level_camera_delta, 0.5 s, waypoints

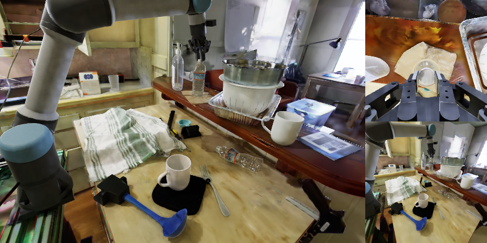R 97 119 964, 19 97 17, 66 0 -76, 26. Camera 495, 2 46 89, 100 -5 0

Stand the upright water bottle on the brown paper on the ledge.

R500505501500500500475
